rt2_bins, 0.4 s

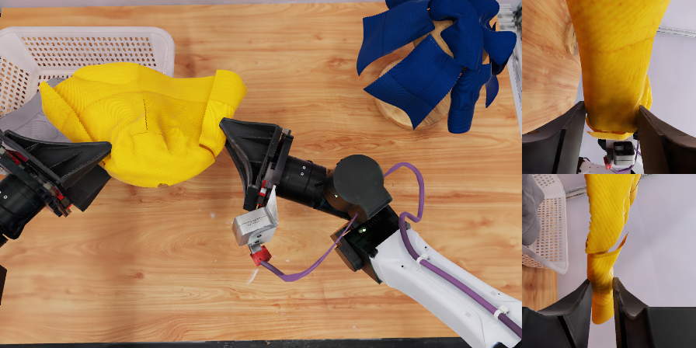R 371 46 268, 33 94 7, 21 -14 97, 20. L 334 206 285, 78 -59 -22, 18 -12 98, 48. Camera 149 1 823, 28 0 -96, -2 -100 0

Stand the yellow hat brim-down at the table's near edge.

0 128 128 127 126 128 128 255 127 128 127 128 128 128 60
